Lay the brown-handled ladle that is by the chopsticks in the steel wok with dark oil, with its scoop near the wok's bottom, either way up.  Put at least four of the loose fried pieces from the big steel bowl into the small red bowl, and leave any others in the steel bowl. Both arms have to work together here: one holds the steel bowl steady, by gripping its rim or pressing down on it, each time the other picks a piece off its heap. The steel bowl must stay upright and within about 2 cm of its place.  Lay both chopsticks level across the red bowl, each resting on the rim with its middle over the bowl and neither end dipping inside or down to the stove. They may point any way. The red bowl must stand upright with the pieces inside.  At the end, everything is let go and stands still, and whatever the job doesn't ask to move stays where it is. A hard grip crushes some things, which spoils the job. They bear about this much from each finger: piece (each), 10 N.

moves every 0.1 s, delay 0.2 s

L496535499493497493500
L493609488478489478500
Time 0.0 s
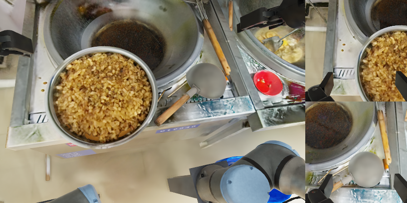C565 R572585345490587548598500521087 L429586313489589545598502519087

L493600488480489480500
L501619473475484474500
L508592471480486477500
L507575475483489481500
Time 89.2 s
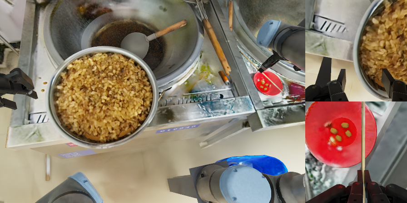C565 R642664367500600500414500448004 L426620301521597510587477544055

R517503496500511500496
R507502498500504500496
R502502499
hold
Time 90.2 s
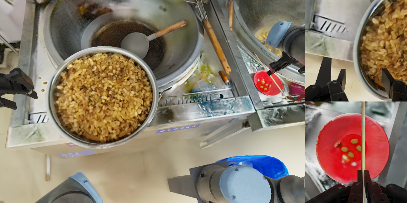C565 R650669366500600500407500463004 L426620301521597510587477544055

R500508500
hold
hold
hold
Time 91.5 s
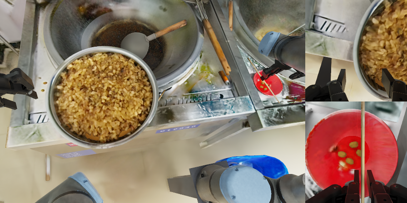C565 R649676365500600500407500463013 L426620301521597510587477544055

R500482500500500500505
R500488500500500500505
R500494501
hold
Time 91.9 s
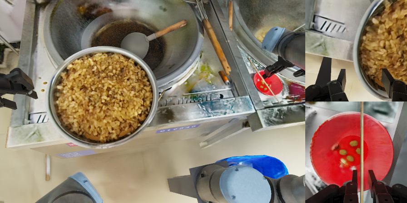C565 R649670365500600499407500463019 L426620301521597510587477544055

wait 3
R479495502502500501500
R428482504505498506500
R368469497509495512500
R398476495506495510500
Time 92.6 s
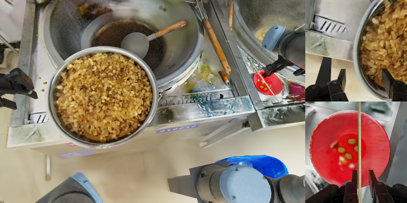C565 R641668366498600502407499462019 L426620301521597510587477544055

R393477481505495512500
R395480470503495513500
R393479465504495514500
R452491481501497507500
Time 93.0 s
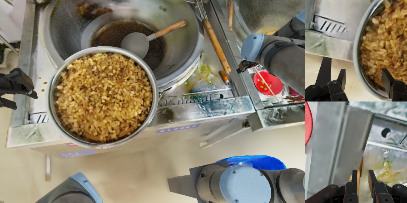C565 R597658360481598509411487455019 L426620301521597510587477544055

R489499495
hold
hold
hold
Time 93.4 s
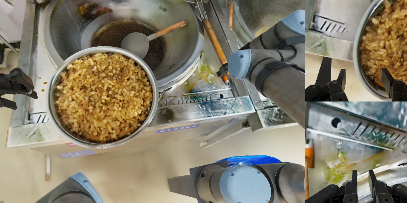C565 R585656355475596509414482453019 L426620301521597510587477544055

R495502500
R481507501502500501500
R461515501503499502500
R442521499505498504500
R429524493505497506500
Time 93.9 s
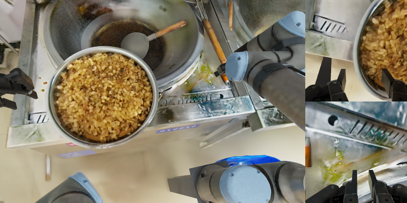C565 R578658356474596511414482453019 L426620301521597510587477544055

R421525485505497507500
R420523475504496508500
R424520468503496509500
R434516463501496510500
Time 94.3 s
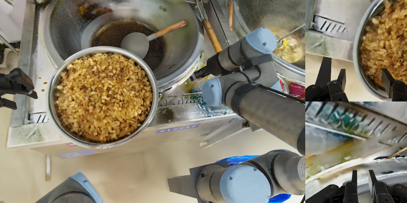C565 R551667351465592516418478448019 L426620301521597510587477544055

R446512463500497509500
R460508468500497507500
R476505478500498504500
R490502490
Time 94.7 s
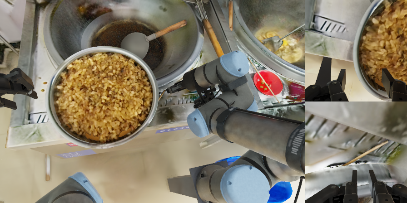C565 R530672338454587516423469444019 L426620301521597510587477544055

R498501497
hold
hold
hold
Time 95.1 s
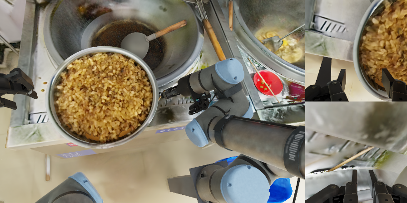C565 R527672336453587515424468443019 L426620301521597510587477544055

R496505500500500500481
R493510501500500500481
R492514502500500500482
R494512502
R494512501
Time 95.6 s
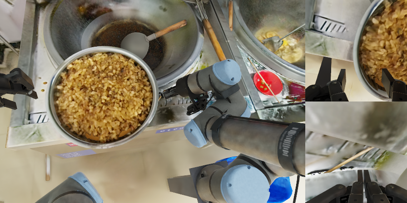C565 R525675336452587515424468443000 L426620301521597510587477544055

R493513501
R493515502
R493515502
R493514502
